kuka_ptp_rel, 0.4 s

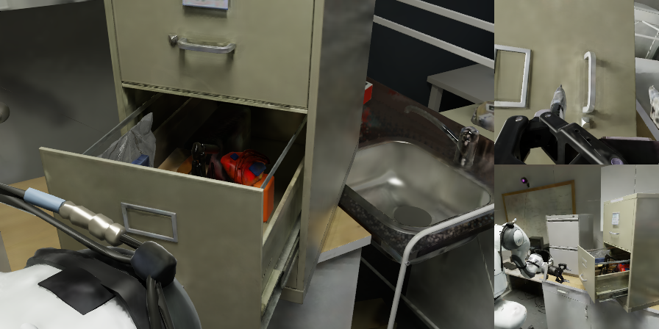R joints 15 -1 12 -139 -74 92 40, 479 -58 229, 28 -93 -22, -20 17 -97, 82. Camera -130 -9 827, 79 -34 -51, -40 -92 0

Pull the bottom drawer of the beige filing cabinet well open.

PTP_REL {A1 0.04, A2 0.00, A3 -0.04, A4 0.08, A5 -0.02, A6 0.01, A7 -0.02}
GRIP(82.4)
